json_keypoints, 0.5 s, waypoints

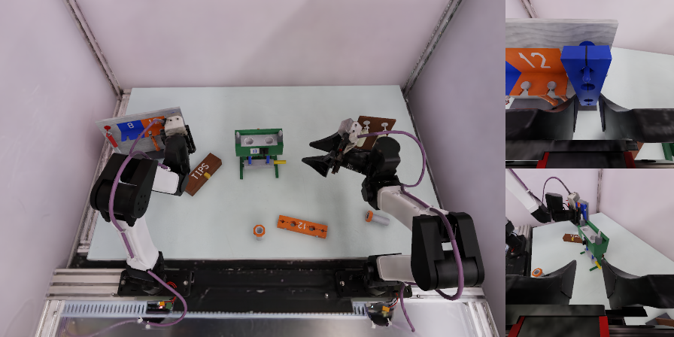R 314 -131 219, 43 90 -1, 90 -43 0, 53. L 460 277 97, 96 21 -20, 22 -98 1, 38. Camera -179 16 960, 51 2 -86, 1 -100 -1
{"right": {"points": [262.9, -239.0, 219.5, 281.6, -115.0, 218.6, 347.3, -146.3, 218.9]}, "left": {"points": [344.9, 251.9, 120.9, 466.0, 249.1, 97.3, 453.4, 305.5, 96.7]}}

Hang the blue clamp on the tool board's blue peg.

{"right": {"points": [262.1, -217.9, 220.7, 269.9, -89.6, 209.2, 355.2, -128.6, 221.7]}, "left": {"points": [345.4, 252.9, 119.2, 468.1, 243.0, 96.1, 452.6, 313.5, 95.7]}}
